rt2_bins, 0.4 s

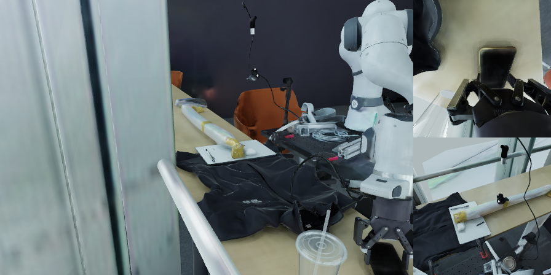R 485 592 11, 13 23 -96, -86 52 1, 77. Camera 1060 985 534, -31 -88 -35, -94 33 0

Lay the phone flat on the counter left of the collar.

0 128 128 124 128 128 128 150
